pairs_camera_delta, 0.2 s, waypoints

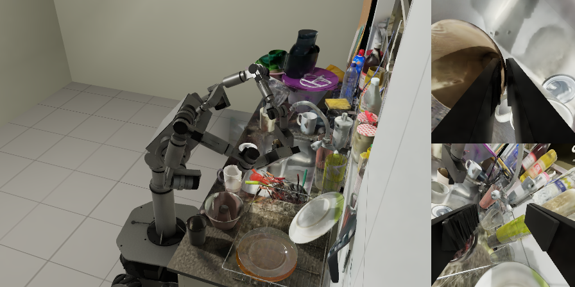R 323 40 1664, 73 -16 66, 58 -37 -73, 65. L 387 36 2187, 12 71 69, 34 63 -70, 6. Base. Head -2 42. Camera 1236, 0 -83 -56

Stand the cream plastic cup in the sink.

R: position x=+0 y=+0 z=+0 rotation rx=+0.0 ry=+0.0 rz=+0.1 grip=-1 | L: position x=+1 y=+3 z=+2 grip=-6 | base forward=+0 left=+0 turn_left=+0.0
